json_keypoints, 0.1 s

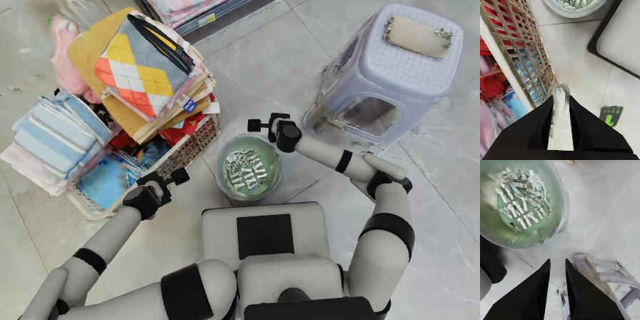R 451 -70 258, 12 4 -99, 98 -15 11, 23. L 254 330 347, 8 1 -100, -91 -41 -7, 24. Camera 137 86 1249, 22 -2 -98, -8 -100 0
{"right": {"points": [436.1, -75.1, 376.8, 429.5, -66.4, 255.3, 472.0, -72.9, 260.3]}, "left": {"points": [245.4, 328.8, 466.7, 234.3, 320.4, 345.5, 274.5, 338.6, 348.7]}}

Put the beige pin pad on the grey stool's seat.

{"right": {"points": [434.1, -65.8, 364.0, 426.3, -56.8, 242.7, 468.3, -62.5, 247.1]}, "left": {"points": [249.8, 343.3, 472.9, 241.3, 336.9, 351.8, 276.2, 353.1, 354.6]}}
